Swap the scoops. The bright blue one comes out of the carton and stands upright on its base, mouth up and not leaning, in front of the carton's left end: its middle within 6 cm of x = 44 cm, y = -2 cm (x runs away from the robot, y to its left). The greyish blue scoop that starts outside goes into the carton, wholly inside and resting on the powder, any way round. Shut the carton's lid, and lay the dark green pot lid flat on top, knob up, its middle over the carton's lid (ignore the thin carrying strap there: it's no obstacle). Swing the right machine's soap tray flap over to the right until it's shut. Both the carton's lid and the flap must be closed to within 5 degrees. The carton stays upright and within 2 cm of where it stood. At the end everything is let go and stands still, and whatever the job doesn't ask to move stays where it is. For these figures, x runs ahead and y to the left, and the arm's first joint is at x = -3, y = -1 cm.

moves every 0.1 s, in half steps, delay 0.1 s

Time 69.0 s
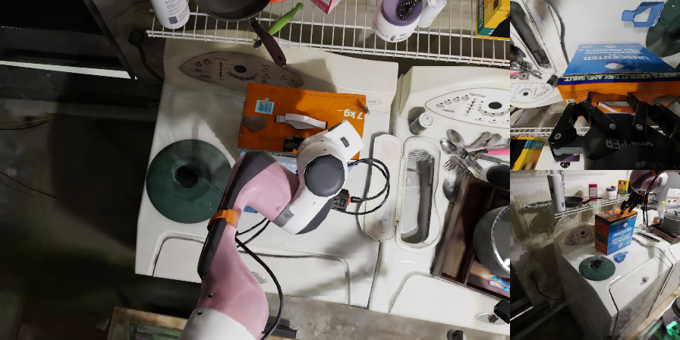C577 R536780330507591541401500516080e473706200

R417428488487502502507
R439446490488502501500
R439466487487504499500
R437484484484504499500
R426494482480504500500
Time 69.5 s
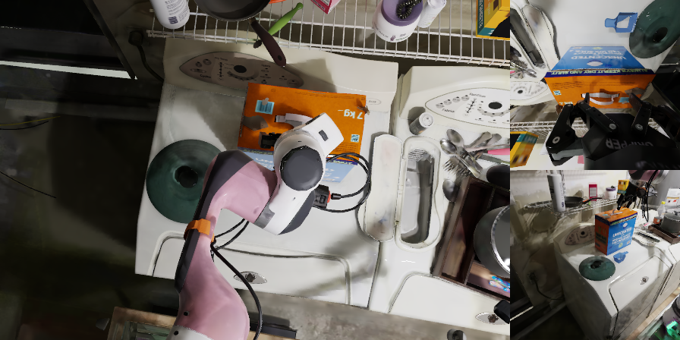C577 R522771329504592538401498514088e469705195

R437496484482504498500
R433494482483504497500
R430492478483506497500
R421494475482506498500
R438492478483506497500
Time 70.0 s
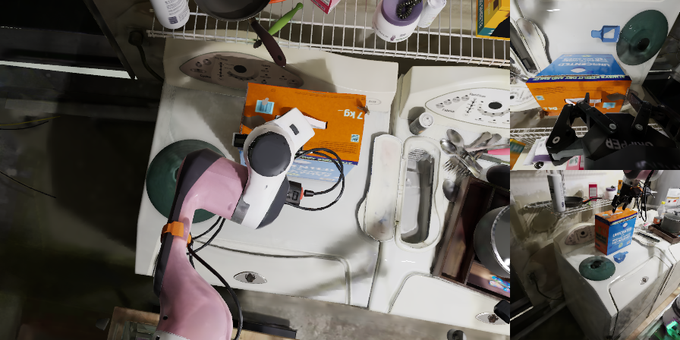C577 R507772327502595531401498514088e466705193

R435492478485506496500
R432494477483506497500
R424496476482506496500
R442494480485504496500
R440498481485504496500
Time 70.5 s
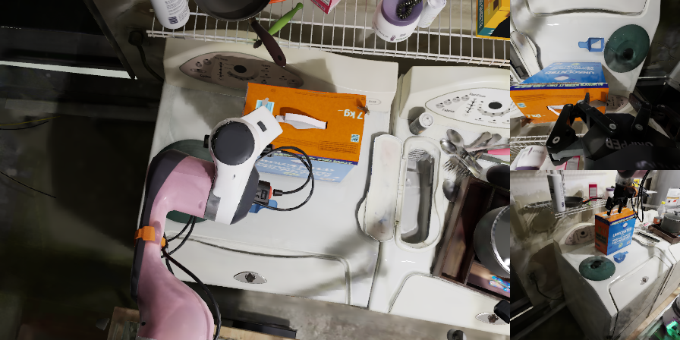C577 R490773324500598522401497513088e464705192

R437504481485506496500
R429508480482506496500
R442506485485506496500
R446518487485506496500
R449530487485506496500
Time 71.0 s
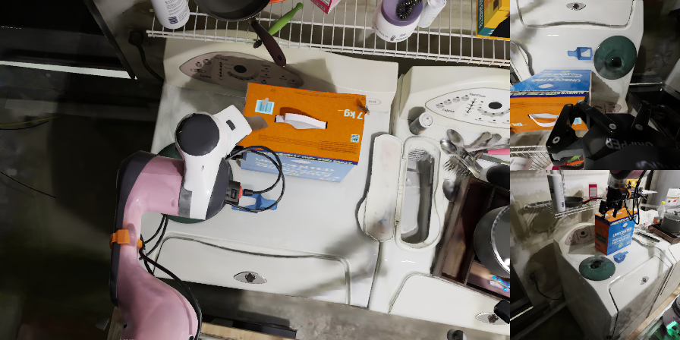C577 R477775322499599516401497513088e463705191

R443544489484506494500
R457538494487504495500
R462548498487504495500
R470558502489504495500
R469570505489506495500
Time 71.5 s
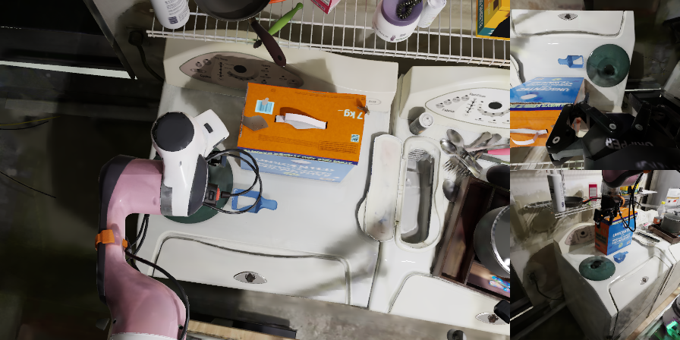C577 R465785318498600507401497513088e462706193

R478558511494506495500
R482564516495504493500
R486568518497504492500
R486580518497504495500
R488564518498504494500
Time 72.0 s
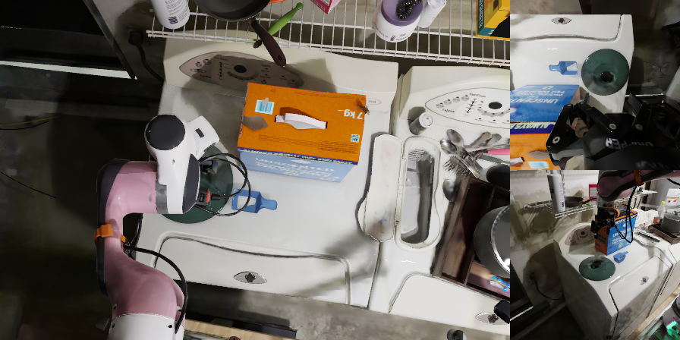C577 R460799317498600503401498514088e463706198

R488568518498504494500
R490568520498504494500
R488568521498504494500
R488564521499504496500
R492544520
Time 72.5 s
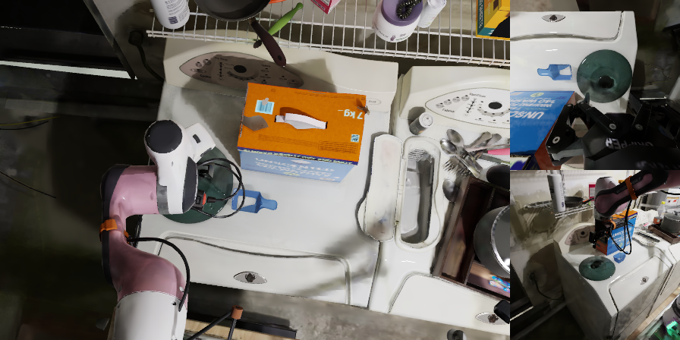C577 R457811317498600500401498514088e464706202

R495534521
R497526520501504494500
R497522520501504494500
R495522521501502494500
R496520522501502494500
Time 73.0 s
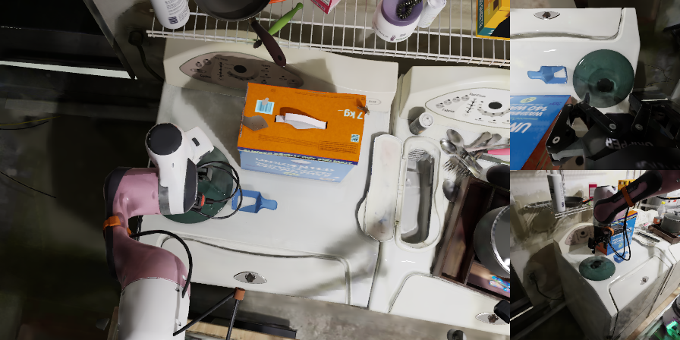C577 R456819317497600499401498515088e465707207

R498518521501502494500
R498516521501504494500
R498516521501504494500
R498512521501504494500
R500508520501502494500
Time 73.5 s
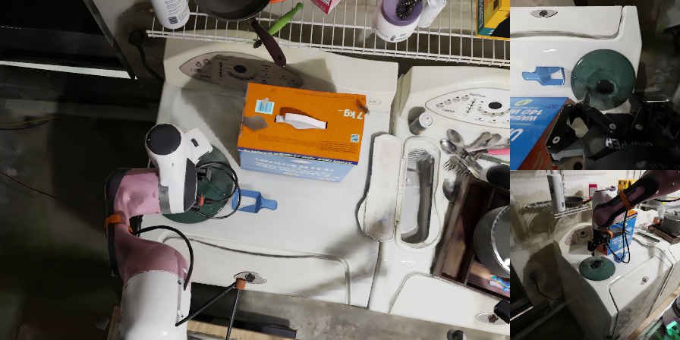C577 R455823317498600498401498515088e466707209

R500502520504502495500
R502498520504502495500
R502496520504502495500
R501496519504502495500
R500496517
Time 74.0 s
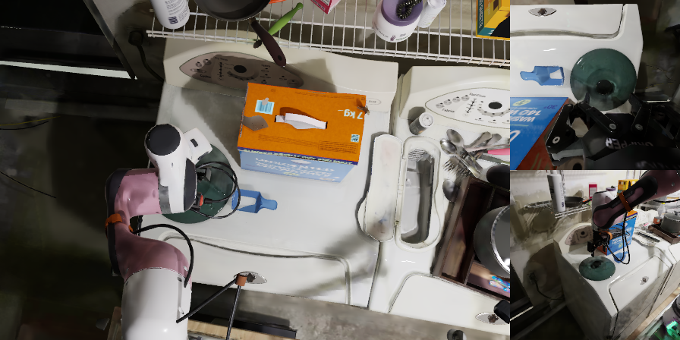C577 R455824318498600499401499515088e466707210

R498496514
R498498511
R501498509
R502500506
hold
